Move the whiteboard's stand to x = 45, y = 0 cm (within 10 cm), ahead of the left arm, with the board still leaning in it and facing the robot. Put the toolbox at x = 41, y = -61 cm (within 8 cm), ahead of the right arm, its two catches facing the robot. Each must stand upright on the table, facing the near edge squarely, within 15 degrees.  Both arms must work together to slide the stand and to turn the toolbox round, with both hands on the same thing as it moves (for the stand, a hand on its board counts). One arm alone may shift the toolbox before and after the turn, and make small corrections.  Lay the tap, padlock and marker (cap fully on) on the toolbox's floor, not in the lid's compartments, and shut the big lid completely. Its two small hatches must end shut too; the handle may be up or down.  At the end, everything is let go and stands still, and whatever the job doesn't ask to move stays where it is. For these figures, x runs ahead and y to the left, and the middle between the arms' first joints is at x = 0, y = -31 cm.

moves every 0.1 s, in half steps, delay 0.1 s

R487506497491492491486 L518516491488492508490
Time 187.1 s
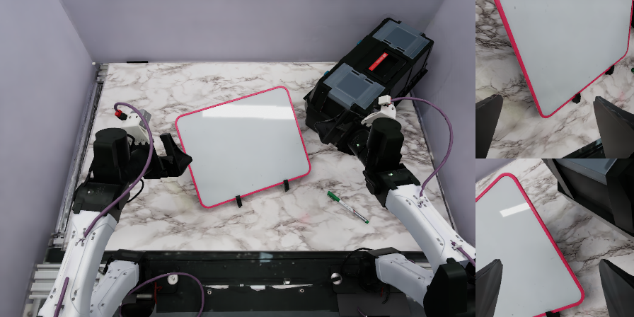C560 R563689381478533592585553501095 L458685358544548576586454479094

R477510494481484480486 L537534480476486514490
R468512494472476471476 L553548472468478520482
R459502493471470468485 L548550472462470523489
R459500489472468465476 L533540481466458526481
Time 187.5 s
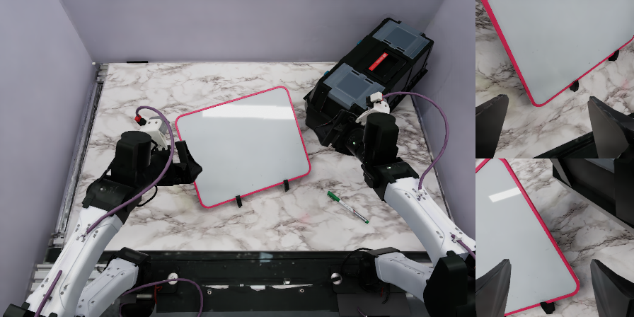C560 R560691381475545586589545502068 L468693352539563567590460485075

R458510483469466464485 L529530486469454527488
R461516479466466463476 L531532487470452526481
R463518480465466461485 L537538484470454526489
R468516480467468465477 L539544485475456526483
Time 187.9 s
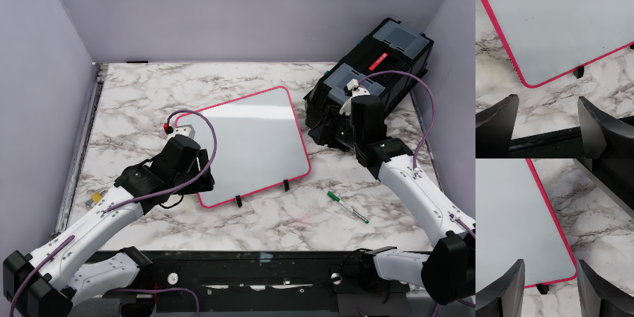C560 R554693381471562573594532510040 L476701347520580557596473504054

R471514481471472468486 L542546486479460526489
R477510480475476472490 L537538489486464522492
R480510483478478473487 L539538494496468520500
R480508486480478472488 L542540499503474519500
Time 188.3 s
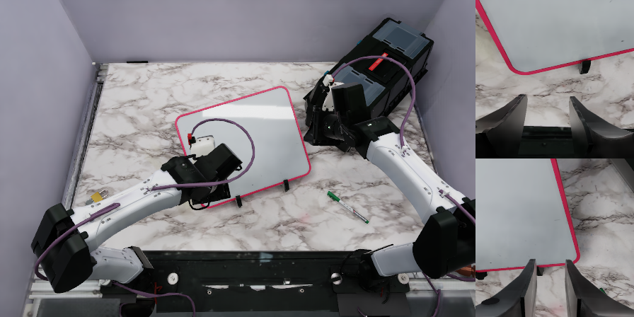C560 R549696379471575559596522518024 L483711343501588548597488519044

R479508490480478472491 L550546502507478519500
R476510492480476472491 L553550508511482519500
R476514492480478472492 L554550511516486519500
R478514491481478474495 L558548514521488516500
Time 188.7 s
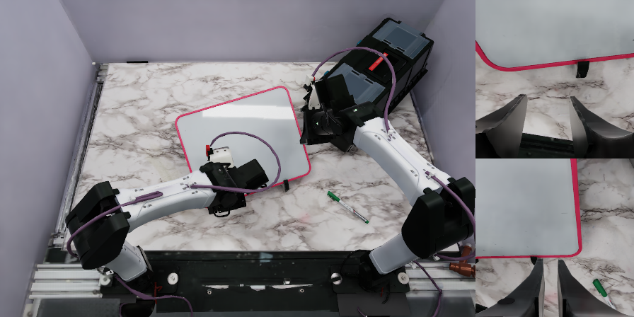C560 R544698379475584548595514526005 L490722340488588547597500524044

R468526494477474471494 L545524518520490508500
R465530497477472471495 L528502522517490503500
R468528498481476474500 L513482522515492499500
R475528494484478477500 L509476522514494497500
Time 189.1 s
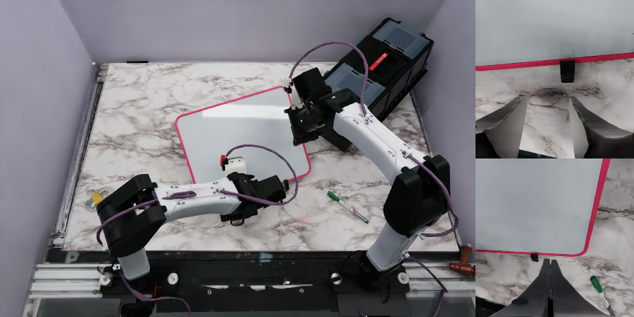C560 R538704380480591535593507537000 L496728340484585550597504526044

R484518495489484481500 L505480520511496499500
R485510501493486486500 L502484517509496500500
R486510503494488487500 L503484514509496500500
R487508502495488489500 L501488511505498502500
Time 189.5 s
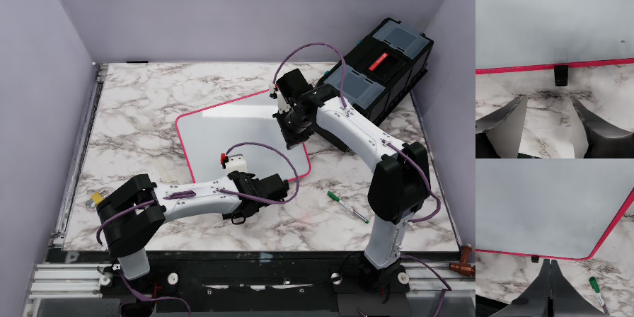C560 R535708380484595528591503542000 L497726342484583553596501527044

R487506502495488489500 L497496504
R487504502496490491500 L495500498
R487502502496490491500 L494504496
R488504499496490491500 L496504495
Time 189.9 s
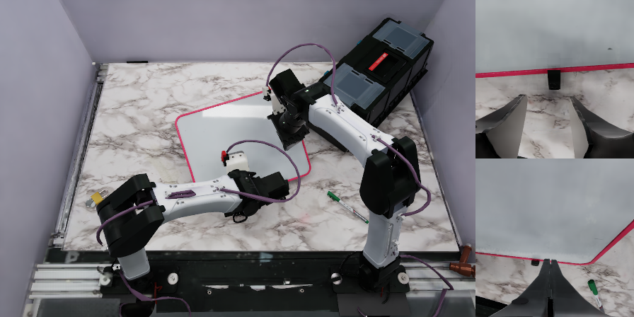C560 R533710381485596525589502545000 L497725343484582554596500528044

R493500499496492493500 L496504497
R496496497499494494500 L499504498
R498492496500496496500
R497490499
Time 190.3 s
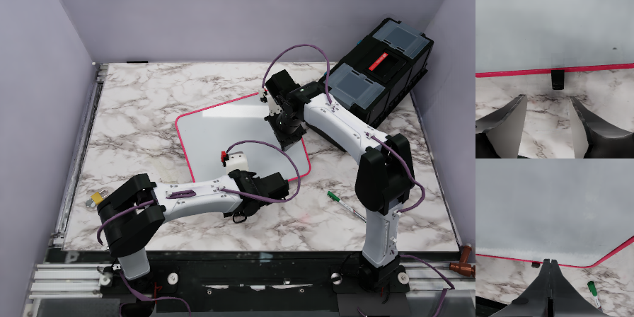C560 R532711381486596523588501547000 L496725343483582554596502528044

R497488499
R497490499
R497490499
R499496498
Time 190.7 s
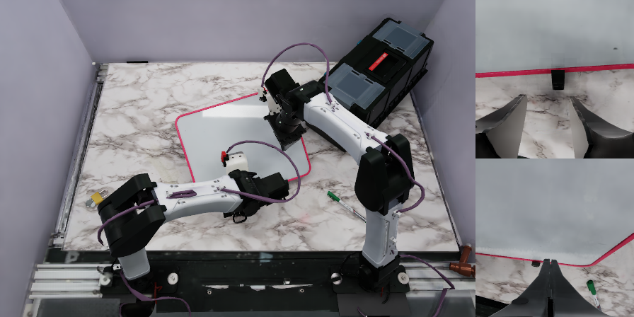C560 R532710381487596524588500548000 L496725343483582554596502528044

hold
hold
hold
hold
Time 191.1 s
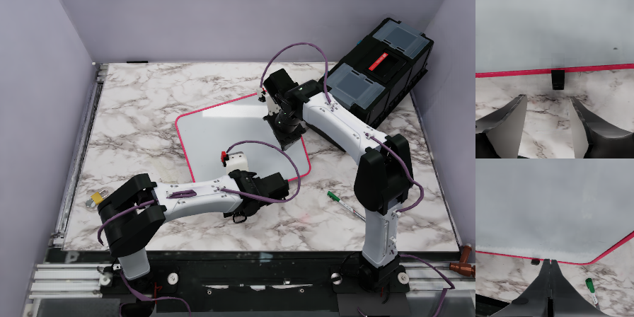C560 R532710381488597523588500548000 L496725343483582554596502528044

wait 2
L503506501
L504510503
L506516504
L508518507
L511518508
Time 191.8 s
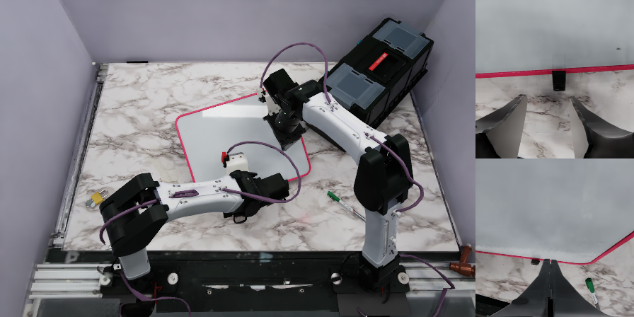C560 R532710381488597523588500548000 L496727343481583553596504528044

L512518512
L512518512502502495500
L512520510
L509522509
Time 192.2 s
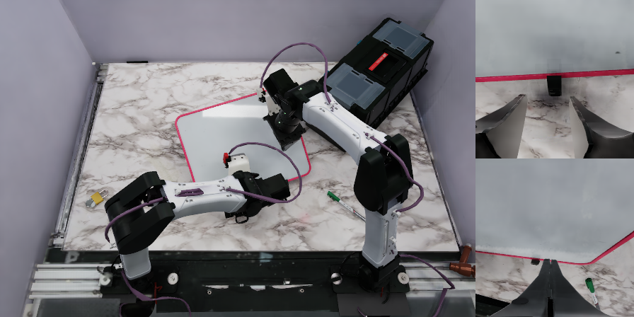C560 R532710381488597523588500548000 L498729344483582554596502528044

L504524505
L499528503
L494530501
L491530500
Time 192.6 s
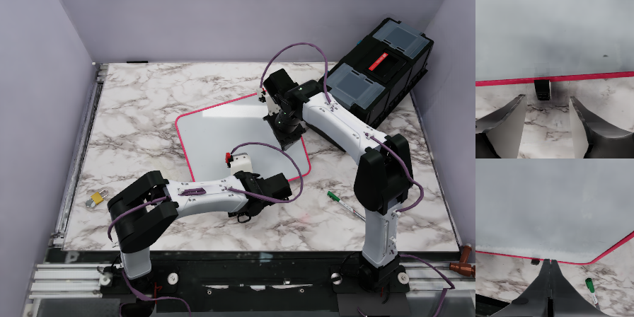C560 R532710381488597523588500548000 L500730345484582555596500528044

L488532499
L489532496
L489530496
L489532496
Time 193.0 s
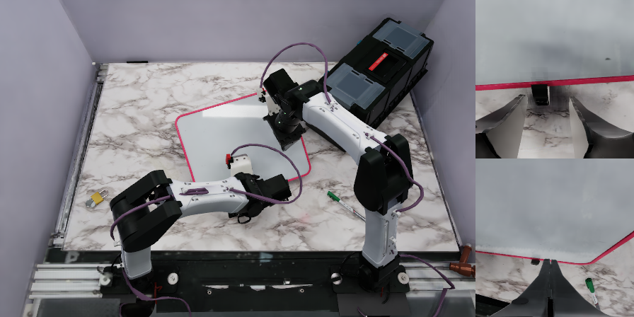C560 R532710381488597523588500548000 L500733345484582554596500528044

L489532496
L489530496
L489532496
L489532496
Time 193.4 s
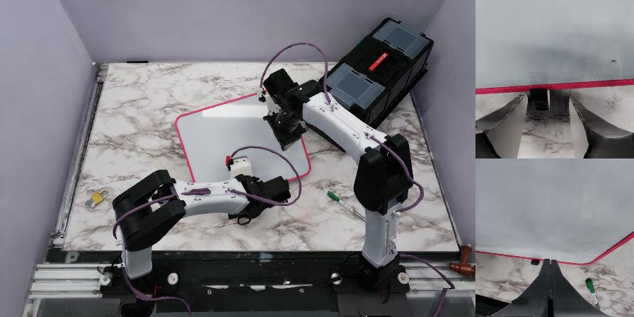C560 R532710381488596523588500548000 L500735345484582554596500528044

L489530496
L487532497
L487538495
L500500500500500500500
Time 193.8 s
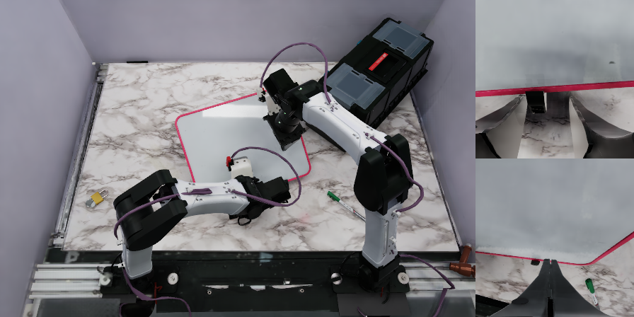C560 R532710381488596523588500548000 L500736346485582555596499527044

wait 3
L490494498497500504500
L483486497495502504500
L484486499495502504495
L488486499496502502495
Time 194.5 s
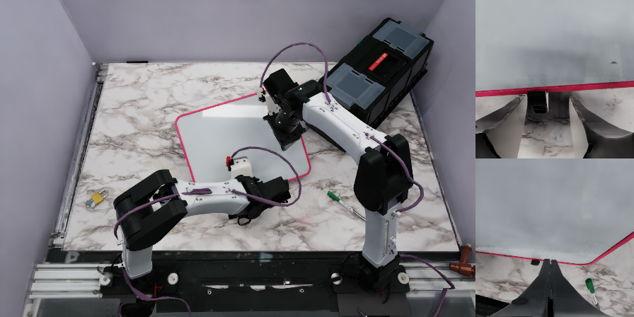C560 R532710381488596523588500548000 L499736346483582554596502527041

L493486499498502501493
L497486499499502498493
L499486498499502498493
L500486500501502497493
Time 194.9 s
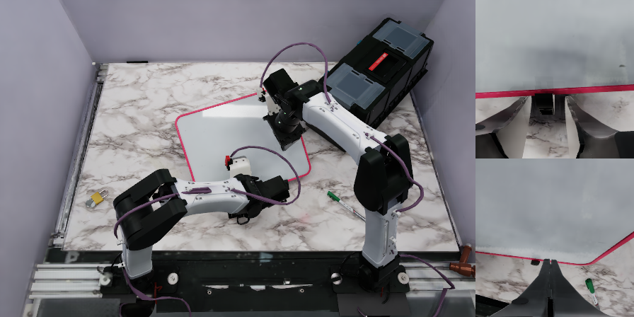C560 R532710381488596523588500548000 L498736345482583554596503527033

L502486499501502497493
L503488501500502496493
L503490501501500497493
L503496501501500497493
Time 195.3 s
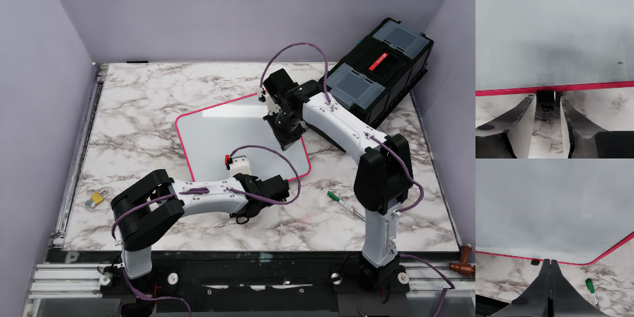C560 R532710381488596523588500548000 L498734345484583554596502527025

L500500500500500500493
L501502502500500500493
L500502500500500500493
L500502500500500500493
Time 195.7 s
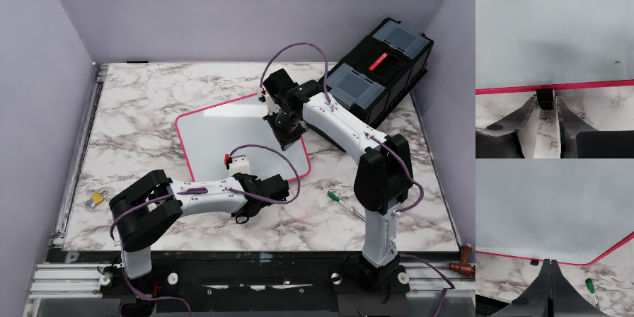C560 R532710381488596523588500548000 L498734345484583554596502527015

L500502500500500500494
L500502500500500500495
L500502500500500500495
L500502500500500500495
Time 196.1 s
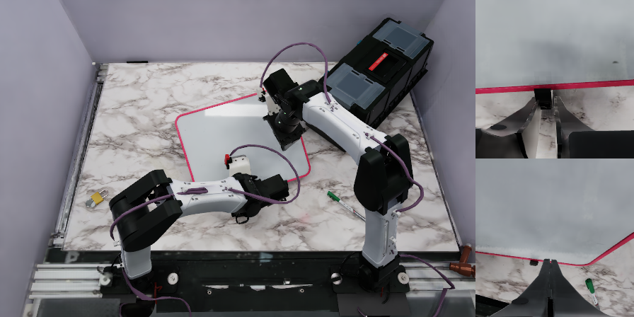C560 R532710381488596523588500548000 L498734345484583554596502527014

L500502500500500500506
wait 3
R500514500
R500528500
R500536500
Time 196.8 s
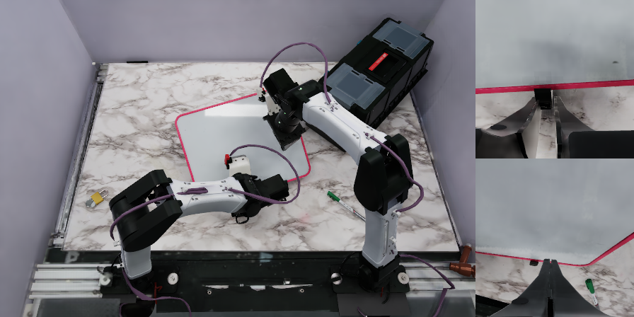C560 R531710382487596524588500548000 L498734345484583554596502527014

R502544495
R504544494
R504542494
R504542494
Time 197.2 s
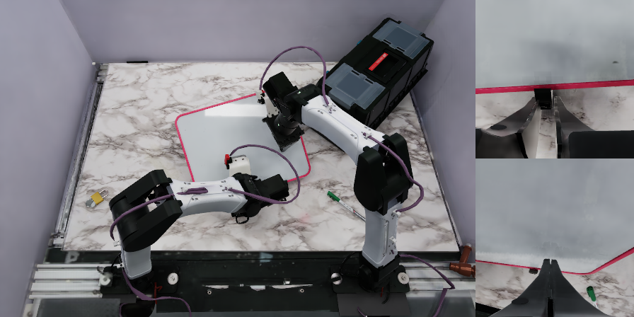C560 R531714382487596525588500548000 L498734345484583554596502527014

R505544493
R502536495 L496502502
R497530495496498497500 L492502502
R486524498496496497500 L479502508
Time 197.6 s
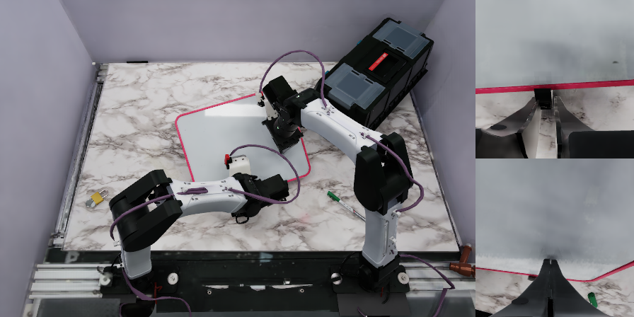C560 R531716382486596525588500548000 L498734345484583554596502527014

R475524503496494497500 L468502511
R455522509499490498500 L448502517
R441522511500488500500 L432500520
R429522510505486502500 L417500521500506504500
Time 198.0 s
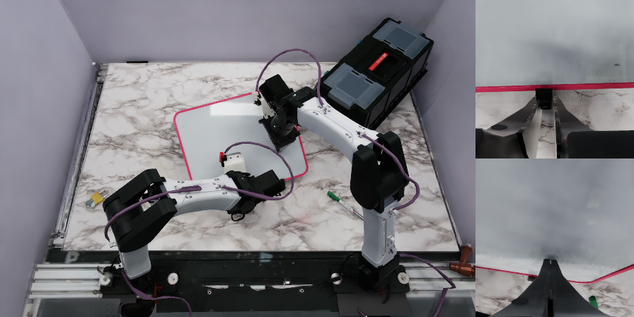C560 R525716384485595526586500551000 L492734349484583554596500528013

R426524512509486505500 L409500523498510505500
R446524509506490504500 L434500515498510505500
R444522514510490506500 L435500517500508504500
R443520519513490509500 L435502521499510503500
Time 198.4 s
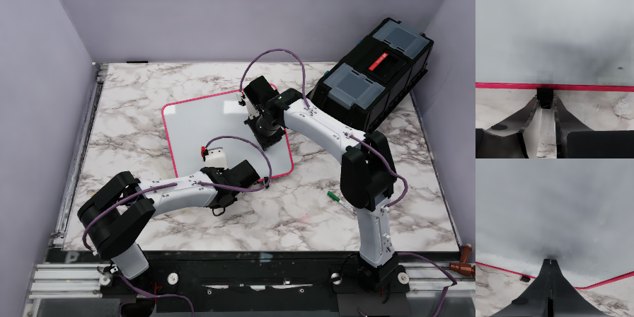C560 R517717385480594529583500556000 L481733352485583554597501526013

R451520518512492507500 L445502516501508502500
R438520519517490512500 L431500518499508503500
R434520519520490513500 L430502521501510502500
R448520517516492510500 L446502518501510502500
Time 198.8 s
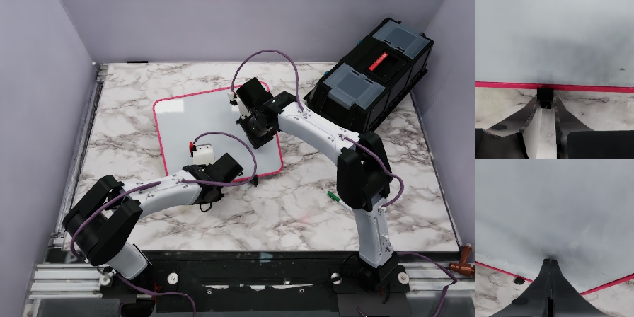C560 R510716387474590535581501559000 L472734355487584553597501524013

R441522516519492511500 L436502520501510502500
R440524514520492513500 L436502525501510502500
R454526511515494508500 L452502521503510501500
R446524513519492511500 L438502524503510501500
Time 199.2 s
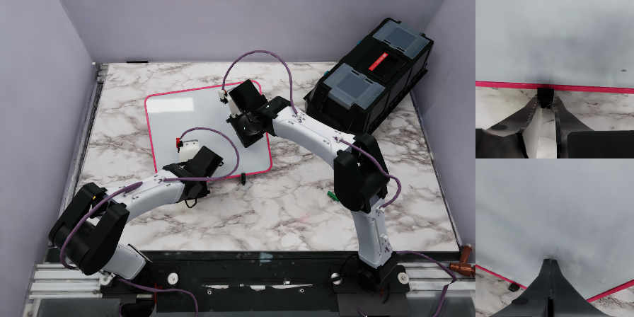C560 R501716389465584542578501562000 L461733358487584553598501522014

R443522515522492514500 L439502526503512501500
R455522513518494509500 L452502521502512499500
R444522514521494512500 L441502525501512502500
R442520517522494514500 L439502526503514501500
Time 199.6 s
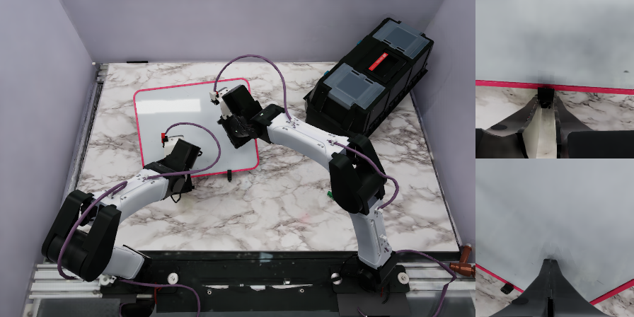C560 R493715391458577547576502565000 L453734361488584553598501520014

R453522514519496511500 L453502523503514501500
R444522514520494513500 L443502524503512501500
R441522516520494513500 L442502526502514499500
R453522514516496510500 L455502522504514498500
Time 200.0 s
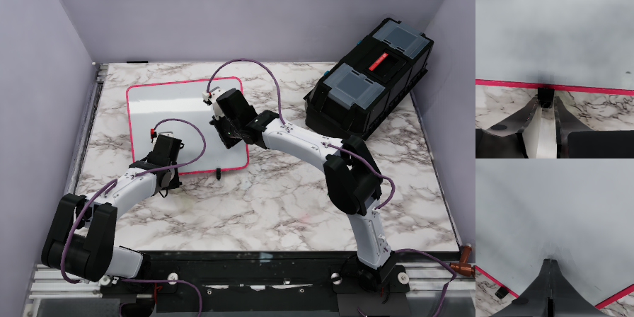C560 R485715393451569553574502567000 L444733364491585553599501515014

R447524515518494509500 L444502527504512500500
R444524517518494509500 L444502532504516500500
R454522516514496506500 L459502529504514498500
R444522518514496506500 L446502535504514498500
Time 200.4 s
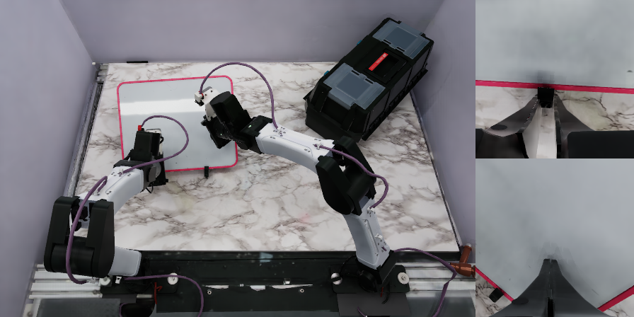C560 R477715394444561556572502570000 L433733367493584553599501513014

R441522520512496507500 L443500539504516498500
R455520518511498504500 L452500535502514499500
R448522517510496502500 L444500536503512501500
R451520513507496501500 L449500536503514501500
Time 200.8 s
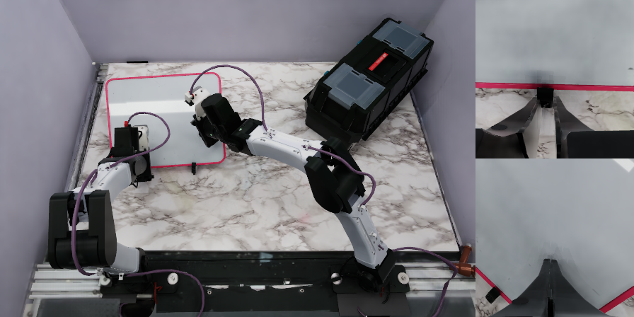C560 R469715397440556557570502571000 L425734370496584554600500508013

R454520516506498499500 L451500537503512501500
R459522511 L452500535503510501500
R466524508502498495500 L462500532504510500500
R470524506501498493500 L466498530504510498500
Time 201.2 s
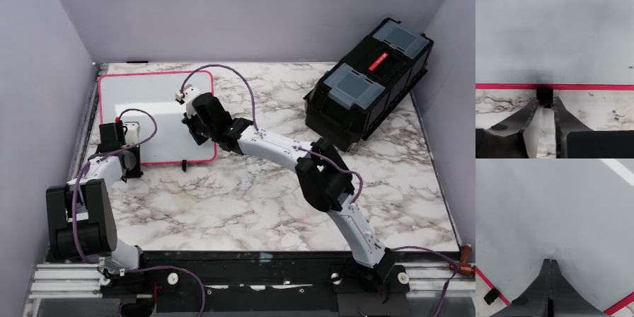C560 R462714400438552558569502572000 L418734373498584554600500505013

R477526503499498494500 L469500528502508499500
R483528502498498492500 L473500527502506499500
R487528500498498492500 L477498522
R485528501498498492500 L478500520
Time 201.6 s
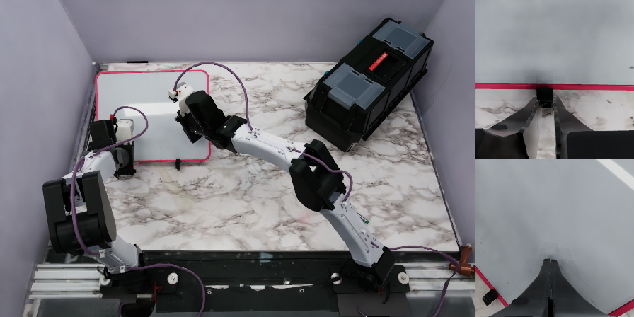C560 R458714401437552558568502573000 L414734376499584554600500502013

R485530501498498492500 L478498520
R488530499498498492500 L484498517
R492530497498498492500 L486498516
R494532496498498492500 L486498516
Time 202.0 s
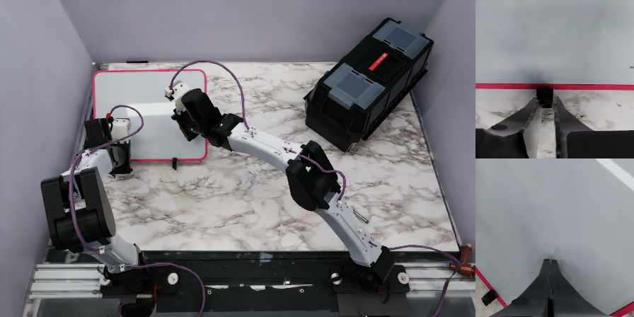C560 R456714402437552557568502573000 L411734376499584554600500502013

R494532496498500492500 L488498517
R496532495498500492500 L490498516
R499532494498500492500 L494498514
R502532495498500492500 L495498513
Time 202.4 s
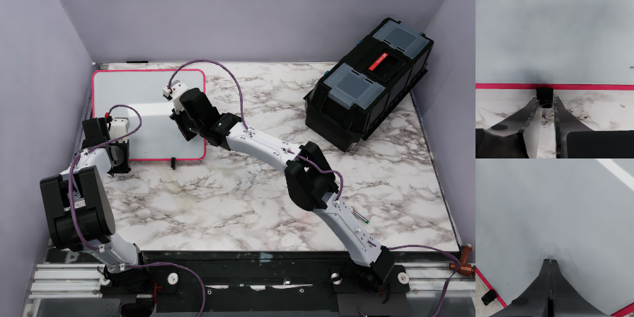C560 R455714402437552557568502574000 L411734377499584554600500501013

R502532495498500492500 L495498513
R502530495498500492500 L495498513
R502530495498500492500 L496498511
R503528496499500494500 L499498507
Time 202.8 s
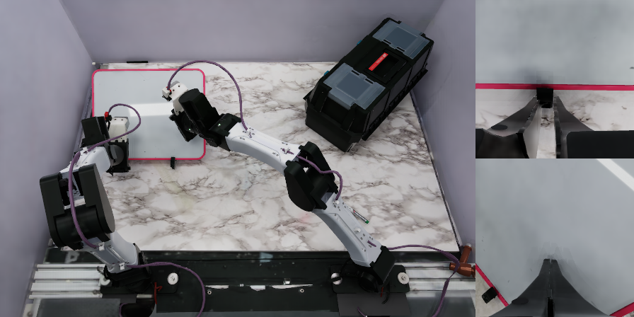C560 R454715401437552557567501574000 L410734378500584554600500501013

R506524499499500494500 L500498504
R508522503 L500498504
R508520503 L500498504
R508520503 L500500504
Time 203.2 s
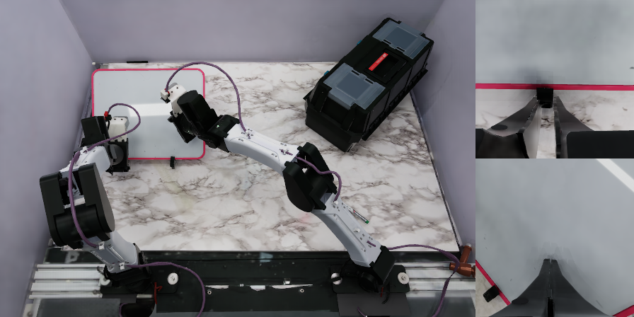C560 R454715401437552557567500574000 L410734378500584554600500501013

R508520503 L500498504
R508520503 L500500504
R507520501 L500500504
R506518499 L502500504
R506520499
R508520498496502495500
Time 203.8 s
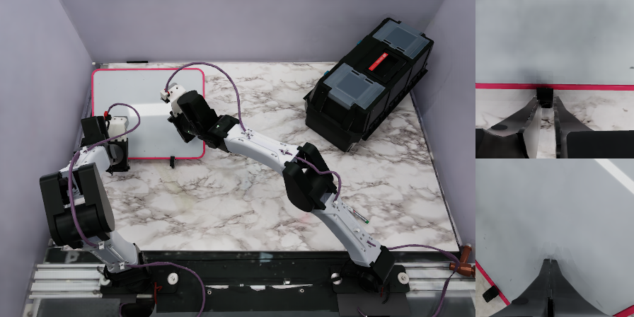C560 R454715401437552557567499574000 L410734378499584554600500501013

R518494487496502495500 L503500501502500499528
R526466476496502495500 L503500501502500499528
R543444470496504495514 L504500498500500500522
R557418467496506497506 L505504491
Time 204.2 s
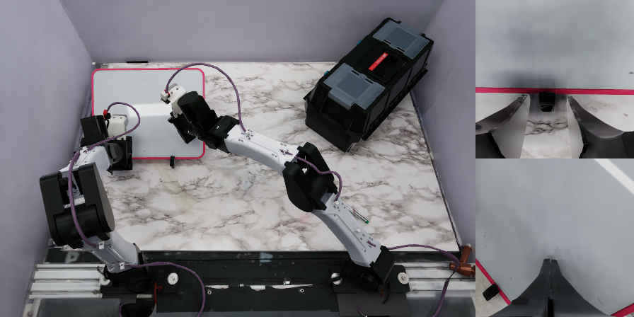C560 R455716399438554557567499574000 L409733380499583556600501501040

R586384476500520500509 L506482477
R608352489505532506500 L506458468
R581340502512528516515 L506458468
R546340516517522525511 L505460478
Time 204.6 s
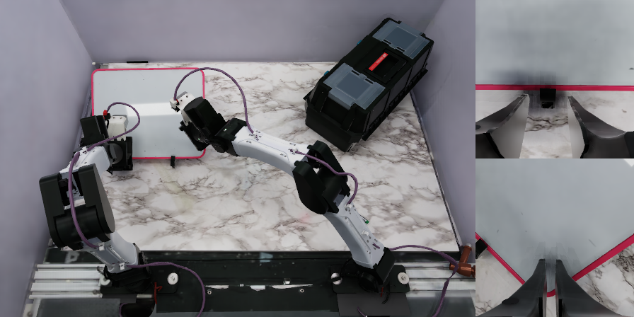C560 R470715394450565558573494569012 L410731377499583555600500502040

R537346520519522529507 L505458482
R549366514514526524500 L506456479497502499500
R570364510513530522500 L506444477499504498500
R552356515515526526500 L505448482
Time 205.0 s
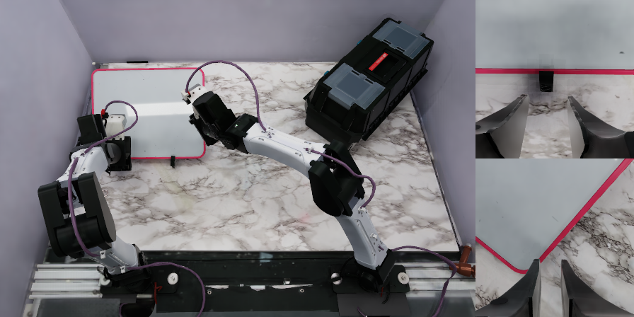C560 R477710394457564564579493561019 L410727376500584555600499502040

R529358515516518528500 L502462486
R514372511516512528500 L504476485
R532380506514518524510 L515468486500508500495
R556372506515526522510 L523450489504512500495
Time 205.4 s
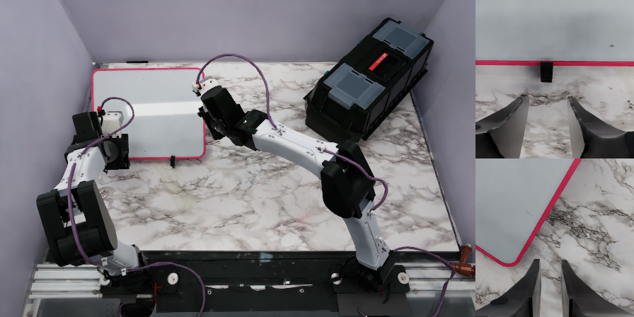C560 R482705396461562568583492555021 L410724375500583555600498502040

R577354507516532523508 L530434492511516499500
R561354510519526526500 L524442495509516500500
R545366509518520527500 L522456494507514501500
R548376507516522523511 L534464497506520499493
